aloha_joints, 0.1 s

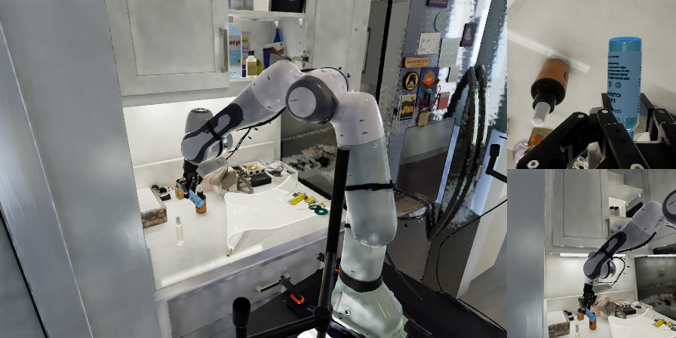R joints 36 16 -17 -116 7 145 -6, 619 223 136, 23 8 -97, -33 94 0, 30. Camera -361 667 678, 73 -56 -39, -61 -79 0
[0.634, 0.272, -0.298, -2.020, 0.118, 2.525, -0.098, 0.34]

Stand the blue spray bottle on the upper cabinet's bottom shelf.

[0.635, 0.131, -0.327, -2.135, 0.083, 2.593, -0.155, 0.00]
